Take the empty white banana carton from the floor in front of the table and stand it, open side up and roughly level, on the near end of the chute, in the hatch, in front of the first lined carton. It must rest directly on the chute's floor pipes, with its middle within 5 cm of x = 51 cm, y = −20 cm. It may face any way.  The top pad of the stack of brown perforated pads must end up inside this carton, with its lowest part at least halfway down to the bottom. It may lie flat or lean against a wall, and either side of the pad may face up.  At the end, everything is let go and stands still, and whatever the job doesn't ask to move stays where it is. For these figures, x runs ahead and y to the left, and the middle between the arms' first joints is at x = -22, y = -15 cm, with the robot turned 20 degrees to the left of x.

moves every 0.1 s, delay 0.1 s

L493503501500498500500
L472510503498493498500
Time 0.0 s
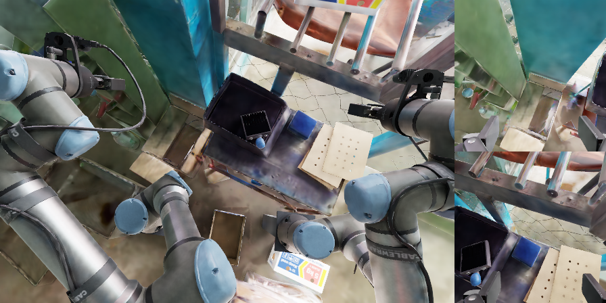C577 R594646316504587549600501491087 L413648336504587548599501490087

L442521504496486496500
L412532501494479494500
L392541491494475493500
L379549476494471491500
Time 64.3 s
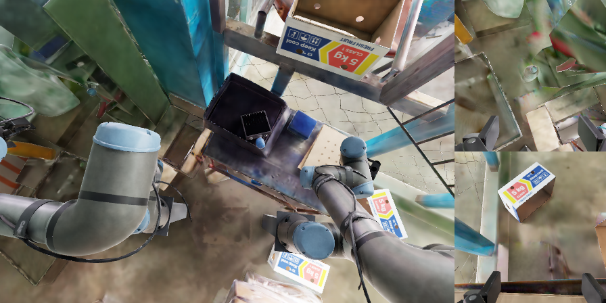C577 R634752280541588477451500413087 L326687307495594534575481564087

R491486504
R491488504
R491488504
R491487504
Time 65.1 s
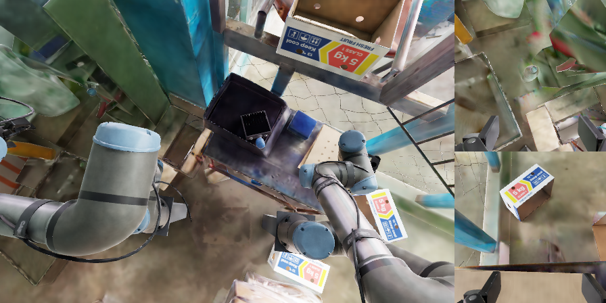C577 R628743283541588477451500413087 L326687307495594534575481564087

R491486504
R491488504
R491487504
R491487504
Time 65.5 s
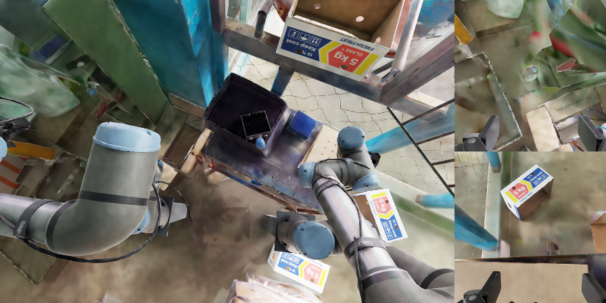C577 R625738285541588477451500413087 L326687307495594534575481564087

R491486504
R492488504
R495492502
R497497501
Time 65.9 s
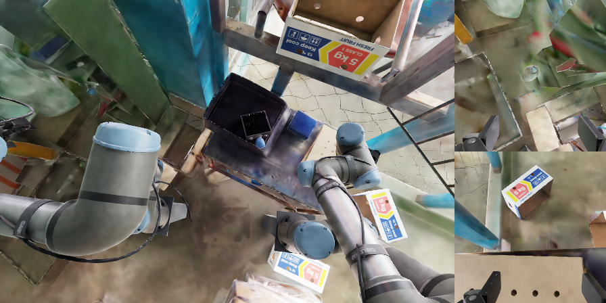C577 R623734286541588477451500413087 L326687307495594534575481564087

hold
hold
hold
hold
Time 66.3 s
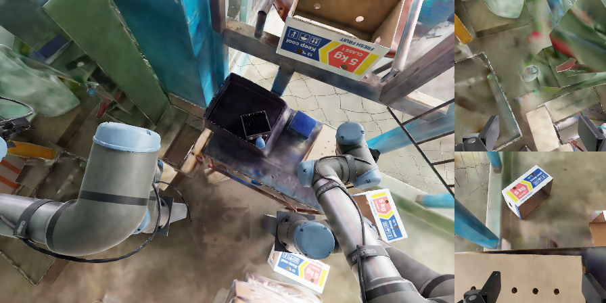C577 R622733286541588477451500413087 L326687307495594534575481564087

hold
hold
hold
hold
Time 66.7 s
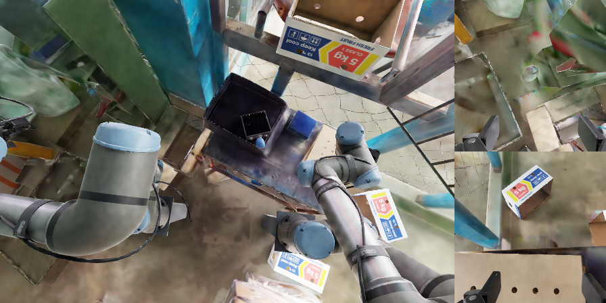C577 R622733286541588477451500413087 L326687307495594534575481564087

hold
hold
hold
hold
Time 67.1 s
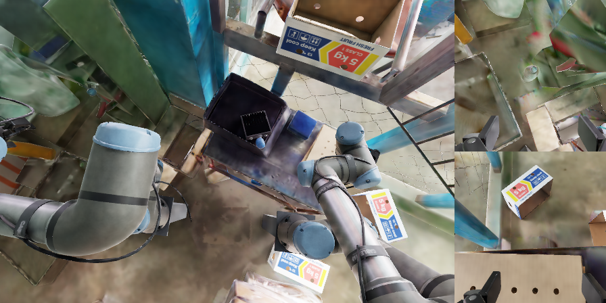C577 R622733286541588477451500413087 L326687307495594534575481564087

done
